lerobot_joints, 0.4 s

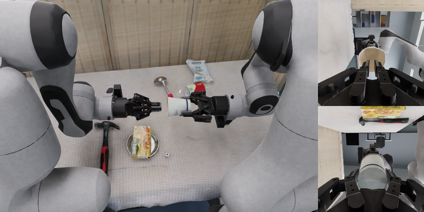R joints 6 14 -22 -149 77 81 -29, 359 -92 205, 0 100 0, -100 0 0, 57. L joints 2 11 0 -152 -88 89 28, 358 12 207, 0 -100 0, 0 0 100, 12. Camera -184 25 835, 66 -3 -75, -3 -100 1
{"right_j1.pos": 6.1, "right_j2.pos": 13.8, "right_j3.pos": -21.8, "right_j4.pos": -149.3, "right_j5.pos": 76.9, "right_j6.pos": 80.8, "right_j7.pos": -28.7, "right_grip.pos": 67, "left_j1.pos": 2.3, "left_j2.pos": 11.1, "left_j3.pos": 0.4, "left_j4.pos": -151.9, "left_j5.pos": -87.5, "left_j6.pos": 89.2, "left_j7.pos": 28.2, "left_grip.pos": 14}

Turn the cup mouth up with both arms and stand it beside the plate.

{"right_j1.pos": 5.9, "right_j2.pos": 13.5, "right_j3.pos": -21.8, "right_j4.pos": -149.3, "right_j5.pos": 76.8, "right_j6.pos": 80.7, "right_j7.pos": -28.6, "right_grip.pos": 67, "left_j1.pos": 1.9, "left_j2.pos": 10.7, "left_j3.pos": -0.6, "left_j4.pos": -152.3, "left_j5.pos": -88.8, "left_j6.pos": 89.7, "left_j7.pos": 28.2, "left_grip.pos": 14}
